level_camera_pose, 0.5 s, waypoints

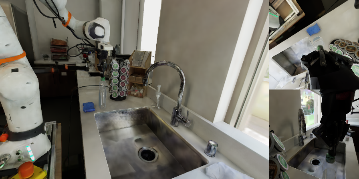R -206 212 884, -2 100 -1, 12 1 99, 0. Camera 452, 2 32 95, 100 -7 0
R449553471498600499512501599000

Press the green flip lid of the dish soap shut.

R449548472500600500511500599000
